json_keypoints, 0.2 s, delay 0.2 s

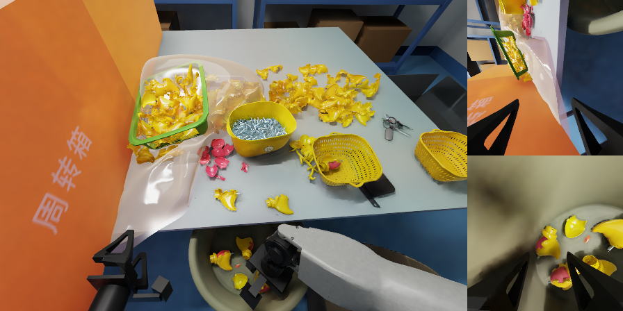R 373 -69 -127, -30 11 -95, 68 72 -13, 64. L 439 248 44, 92 -1 -38, -38 0 -92, 89. Camera 362 26 520, 57 -2 -82, -2 -100 1
{"right": {"points": [408.9, -81.7, -13.3, 344.7, -98.9, -121.7, 402.1, -38.2, -132.7]}, "left": {"points": [328.0, 249.0, 90.0, 418.0, 248.2, -6.2, 459.6, 248.1, 94.3]}}

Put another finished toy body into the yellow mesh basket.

{"right": {"points": [408.7, -80.3, -36.5, 343.3, -99.1, -144.2, 402.8, -38.8, -156.8]}, "left": {"points": [327.0, 250.8, 87.8, 417.0, 250.0, -8.4, 458.7, 249.9, 92.1]}}
